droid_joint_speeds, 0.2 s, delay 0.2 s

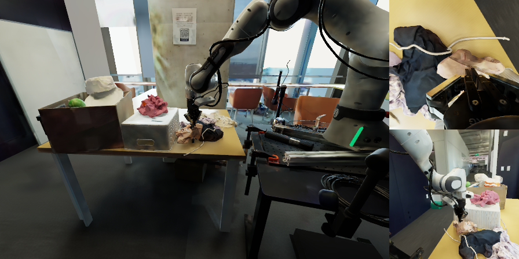R joints -7 53 -4 -89 4 143 13, 678 -130 124, 0 0 -100, 44 90 0, 9. Camera 423 711 482, 26 -88 -40, -96 -28 0

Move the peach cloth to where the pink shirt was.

[0.01, -0.01, 0.00, -0.02, 0.00, -0.01, 0.00, 0.95]
